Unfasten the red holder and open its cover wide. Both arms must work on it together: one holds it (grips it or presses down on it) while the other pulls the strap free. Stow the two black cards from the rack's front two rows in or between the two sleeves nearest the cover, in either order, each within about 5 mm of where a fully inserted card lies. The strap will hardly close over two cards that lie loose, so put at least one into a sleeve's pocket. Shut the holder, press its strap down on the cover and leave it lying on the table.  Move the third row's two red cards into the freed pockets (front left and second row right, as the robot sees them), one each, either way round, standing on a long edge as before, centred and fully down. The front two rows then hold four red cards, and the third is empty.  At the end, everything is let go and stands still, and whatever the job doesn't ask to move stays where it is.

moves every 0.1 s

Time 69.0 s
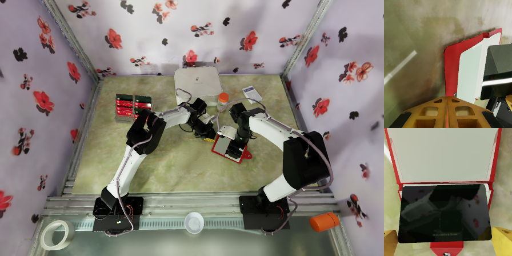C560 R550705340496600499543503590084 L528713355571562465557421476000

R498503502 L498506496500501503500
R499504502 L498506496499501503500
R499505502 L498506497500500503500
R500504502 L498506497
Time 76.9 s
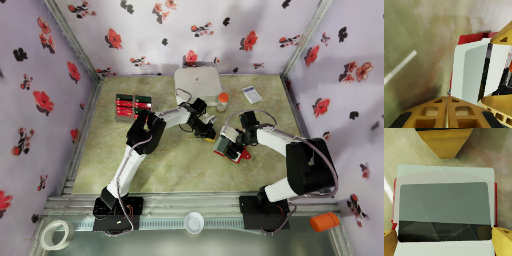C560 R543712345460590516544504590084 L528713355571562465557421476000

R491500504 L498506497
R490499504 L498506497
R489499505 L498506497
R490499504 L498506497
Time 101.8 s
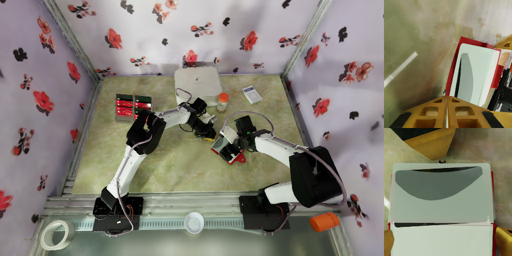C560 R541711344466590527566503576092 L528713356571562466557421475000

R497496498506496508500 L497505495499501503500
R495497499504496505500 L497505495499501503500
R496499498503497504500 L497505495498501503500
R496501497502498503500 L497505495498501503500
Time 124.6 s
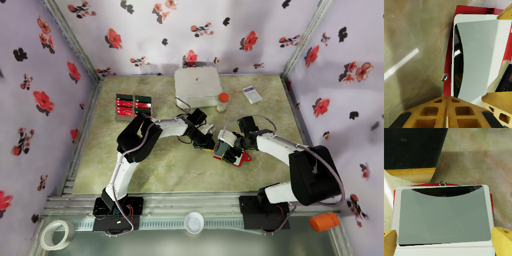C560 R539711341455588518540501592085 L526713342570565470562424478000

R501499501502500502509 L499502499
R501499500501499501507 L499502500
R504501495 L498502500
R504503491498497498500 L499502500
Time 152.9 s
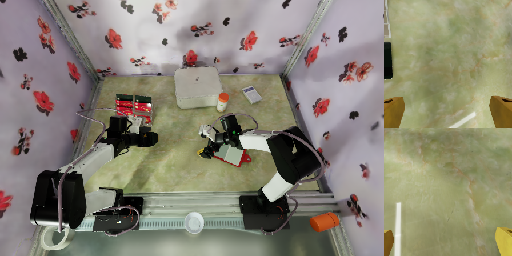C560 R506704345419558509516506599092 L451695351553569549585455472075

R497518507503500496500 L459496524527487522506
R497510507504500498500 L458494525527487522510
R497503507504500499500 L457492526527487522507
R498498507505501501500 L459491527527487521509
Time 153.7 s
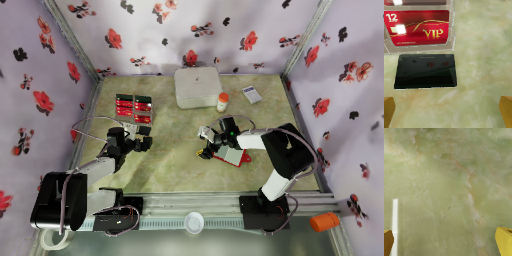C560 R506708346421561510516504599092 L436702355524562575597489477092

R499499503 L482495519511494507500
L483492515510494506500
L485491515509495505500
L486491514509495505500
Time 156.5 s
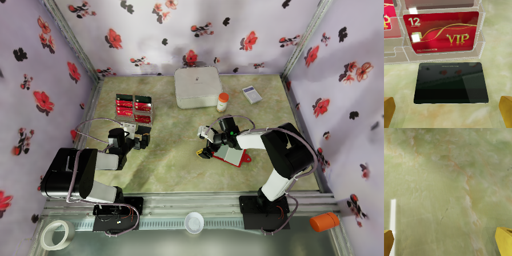C560 R505708347421560511516503599092 L431707362516557581598498482092

L504506511500499499500
L504502513
L504501514
L503500513
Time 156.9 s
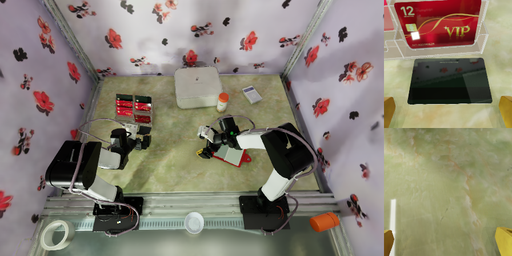C560 R505708347421560511516503599092 L431710363515558580598499482092

L503500512
L503501511
L503500510
L503499510
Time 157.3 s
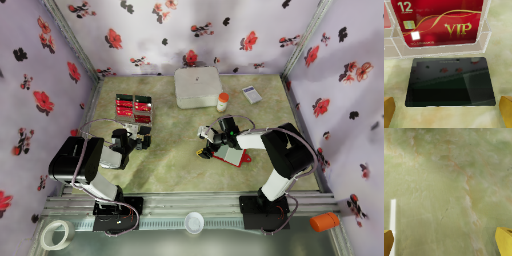C560 R505708347421560511516503599092 L431712363515557581598499482092

L502497509
L502497509
L502498508
L502499507
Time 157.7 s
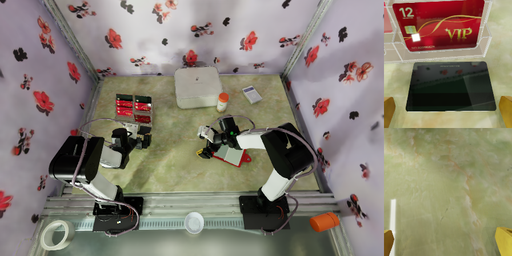C560 R505708347421560511516503599092 L431711364515556581598499483092

L502499506
L502500503
hold
hold
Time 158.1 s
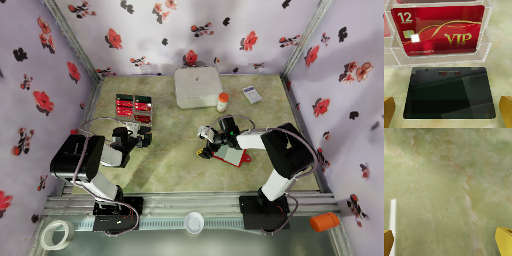C560 R505708347421560511516503599092 L432711366515556581599498483092

hold
hold
L501502500
L502503500
L501505499
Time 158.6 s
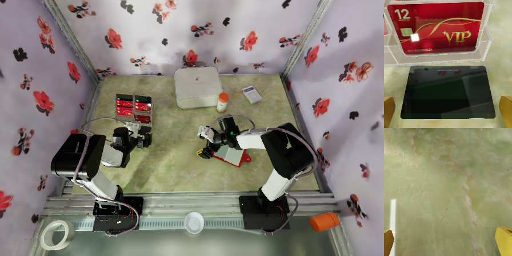C560 R505708347421560511516503599092 L432712365516556581598498483092

L500504500
L499504500
L499504499
L499504498
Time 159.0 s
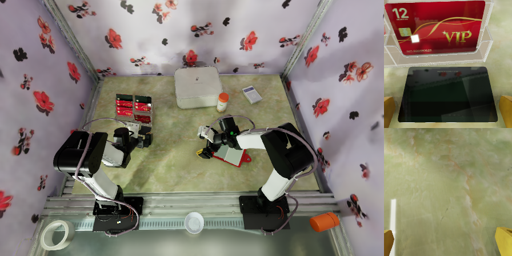C560 R505708346421560511516503599092 L432712366515555582599498483092

L500504497
L500504496
L499504496
L499504496
L499504496
L500504496
L499504496
L499504496
L500504496
L500504496
L500504496
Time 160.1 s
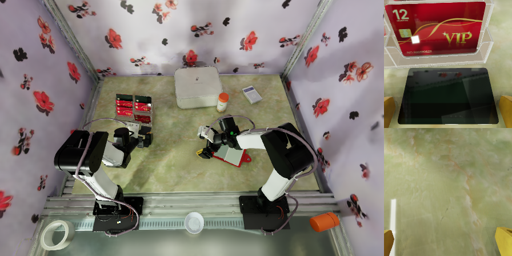C560 R505708346421560511516503599092 L432712366515555582599498483092

L500504496
L500504496
L500504497
L500504497
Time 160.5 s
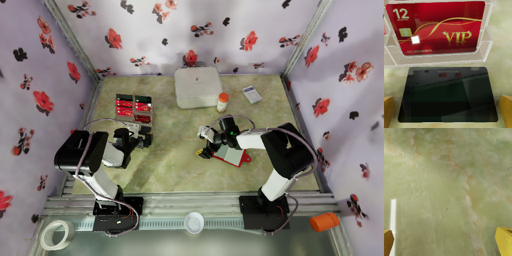C560 R505708346421560511516503599092 L432712366515554582599498483092

L500504498
L500504498
L500503498
L500504498
L500504498
L500503498
L500503498
L500503498
L500503498
L500503498498501501494
L500503498498501501494
L500503498498501500489
L500503498499501500489
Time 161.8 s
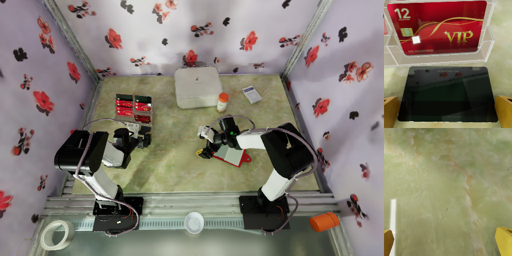C560 R505708346421560511516503599092 L432712366515554583599498483085

L500502498499501500489
L500503498498501500489
L501503498498501500494
L501502498499501500494
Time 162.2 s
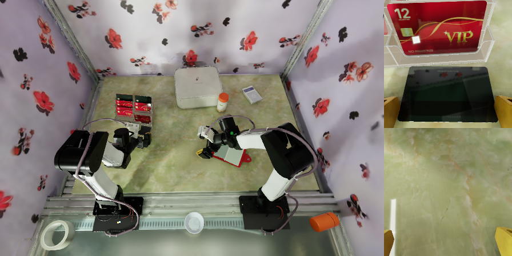C560 R505708346421560511516503599092 L432712366515554583599498483084

L501502498499501500494
L500502499499501500504
L501502499
L501502499
L501502498
L500502499
L501502499
L501502498
L501499498
L501496498
L500493493
L499491489
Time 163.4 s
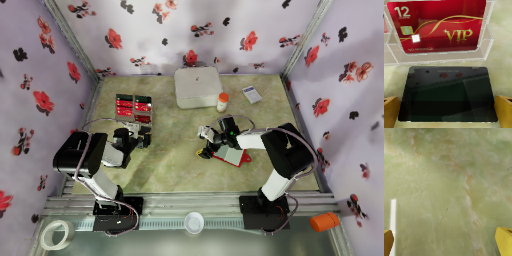C560 R505708346421560511516503599092 L432712365515556582599498483084

L499491488
L500490490
L499488494
L499487495503501500500
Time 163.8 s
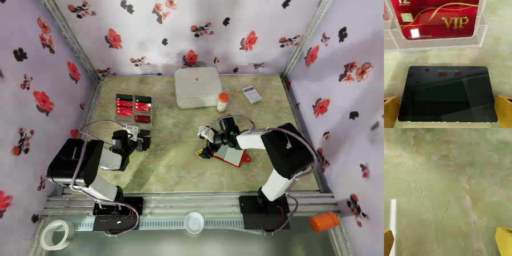C560 R505708346421560511516503599092 L432712361515559579599498483084

L500488498504501499500
L500488502505501499500
L500488505505501499500
L500487505505501499500
L500488505505501499500
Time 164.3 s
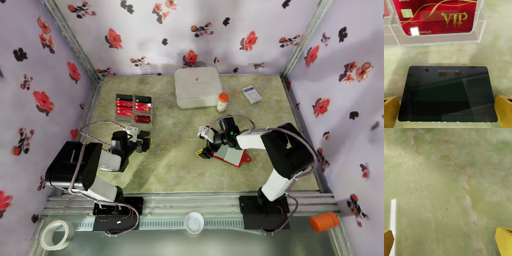C560 R505708346421560511516503599092 L432712359515560579599498483084

L500488505505501499500
L500488505505501500500
L500488505505501500500
L501489506505501500500
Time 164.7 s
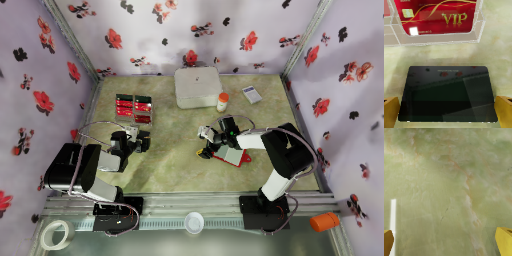C560 R505708346421560511516503599092 L432712359515559579598497483084

L501490506505501500500
L501492506504500500500
L500492506504500500500
L500493506504500500500
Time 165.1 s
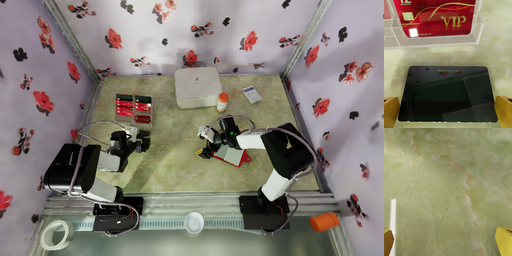C560 R505708346421560511516503599092 L432711359516559579598497482084

L500493505504500501500
L500494504503500500500
L500497503
L500498502
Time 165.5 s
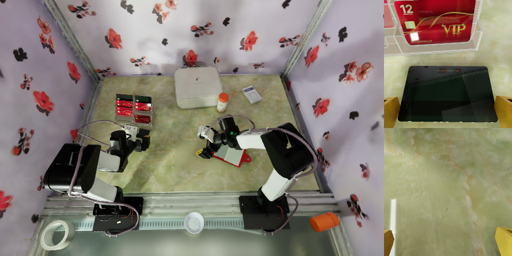C560 R505708346421560511516503599092 L432709360516556581598498482084

hold
hold
hold
L509499498500507501500
L518498495499515501500
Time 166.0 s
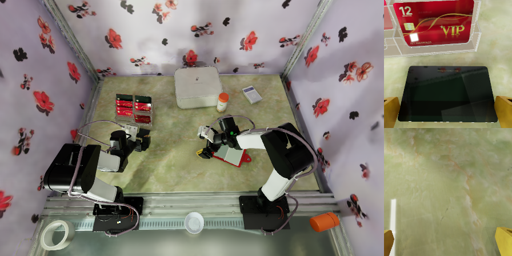C560 R505708346421560511516503599092 L433709360518556581598498480084

L526497493499521501500
L530499490498525502500
L531501490496527502500
L533502489496528502500
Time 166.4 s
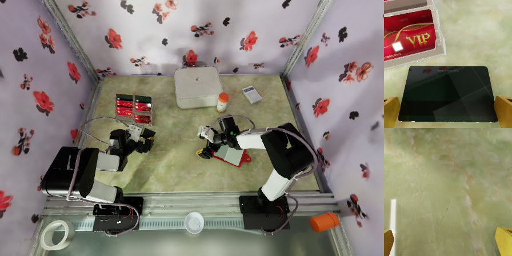C560 R505708346421560511516503599092 L440707359534555576591500459081

L534502489496528502500
L534503487495528502504
L534504487494528501500
L536505486494529501505
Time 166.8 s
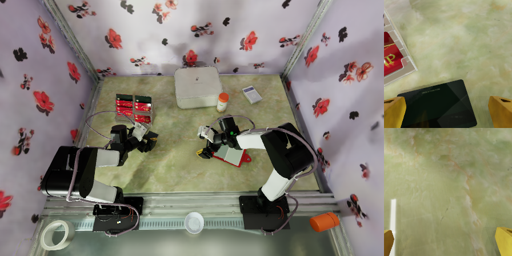C560 R505708346421560511516503599092 L448705359550555567579503439073

L500500500500500500500
L500500500500500500500
L497502499
hold
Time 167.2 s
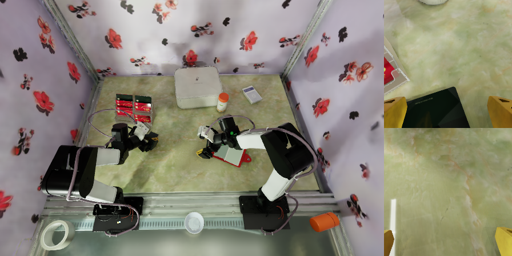C560 R505708346421560511516503599092 L449704359553554565576505435071

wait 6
L500502499
L493506501497492499504
L487510502496484497500
L482513503495478496504
L479516502495475496504
